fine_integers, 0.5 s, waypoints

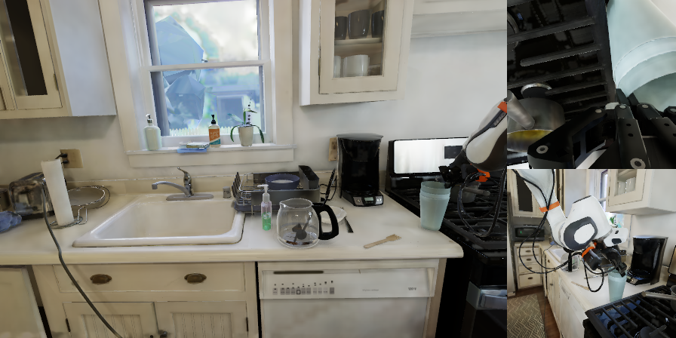R 441 -324 166, 48 -31 -82, 66 74 11, 4. Camera 49 677 453, 85 -47 -23, -49 -87 -4
44073,-32427,16622,9474,23526,-1521,434

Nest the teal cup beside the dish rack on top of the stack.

43885,-31920,16354,9472,23588,-1490,8
